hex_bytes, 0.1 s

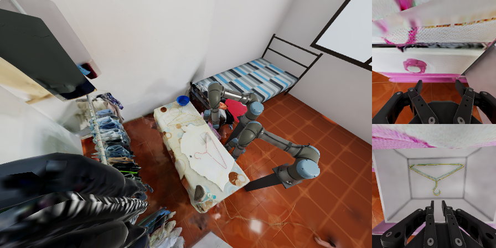R 279 1439 929, 1 100 0, -47 1 89, 24. L 427 1515 538, -62 71 -33, -47 0 88, 88. Camera 1715, 1 83 56, 100 -1 0

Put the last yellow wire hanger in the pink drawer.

7F180E6967F1800794B80800800800800800800000
